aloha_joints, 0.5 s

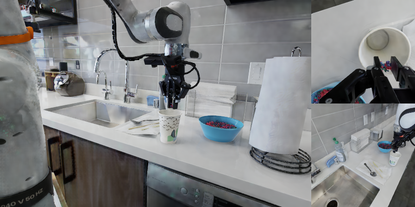R joints -10 -9 15 -135 3 125 -2, 473 42 142, -3 -2 -100, -8 100 -2, 23. Camera 6 -419 294, 62 75 -22, 77 -63 3
[-0.181, -0.158, 0.268, -2.353, 0.045, 2.189, -0.042, 0.26]

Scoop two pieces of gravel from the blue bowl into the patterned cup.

[-0.176, -0.148, 0.269, -2.463, 0.071, 2.341, -0.036, 0.00]
